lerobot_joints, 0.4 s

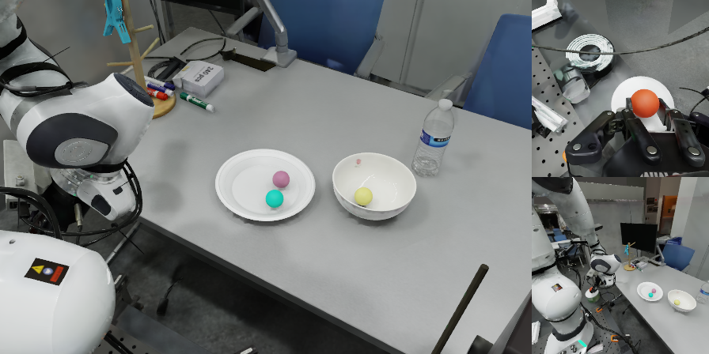R joints 22 0 11 -164 55 133 21, 153 239 98, -52 39 -76, 60 80 0, 40. Camera -59 -326 730, 62 36 -70, 50 -87 0
{"j1.pos": 22.1, "j2.pos": 0.3, "j3.pos": 11.0, "j4.pos": -164.0, "j5.pos": 54.9, "j6.pos": 132.7, "j7.pos": 21.0, "grip.pos": 45}

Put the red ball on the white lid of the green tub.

{"j1.pos": 23.0, "j2.pos": 2.9, "j3.pos": 12.0, "j4.pos": -163.7, "j5.pos": 57.9, "j6.pos": 135.0, "j7.pos": 19.0, "grip.pos": 45}
